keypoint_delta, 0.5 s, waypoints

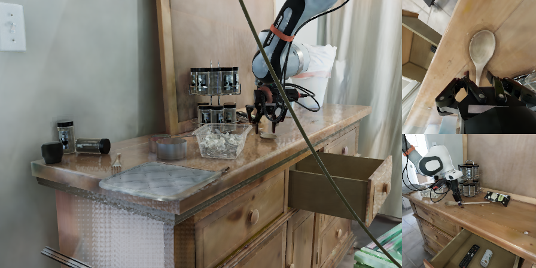R 221 237 1312, 1 96 28, -100 3 -5, 54. Camera 547, 0 19 98, 100 0 0

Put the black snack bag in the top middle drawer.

R499504507453500501534496505
